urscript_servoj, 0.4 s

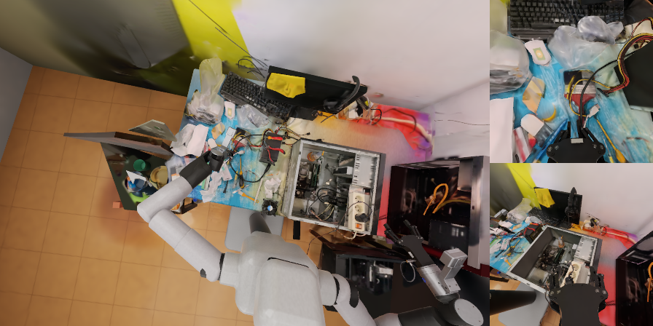R joints -63 45 106 -122 47 61 72, 255 -431 413, 76 30 -58, 36 -93 -1, 70. L joints -85 63 112 -97 -108 37 23, 470 298 57, 36 -10 -93, -25 -97 0, 14. Camera 308 174 1111, 10 2 -100, 20 -98 0
servoj([-1.0984, 0.7780, 1.8426, -2.1354, 0.8150, 1.0630, 1.2486]) # right
rq_move(0) # right
servoj([-1.4759, 1.0973, 1.9577, -1.6927, -1.8834, 0.6420, 0.3946]) # left
rq_move(204) # left

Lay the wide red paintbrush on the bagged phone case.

servoj([-1.4369, 1.0798, 1.9769, -1.6631, -1.8530, 0.6005, 0.3693]) # left
rq_move(196) # left
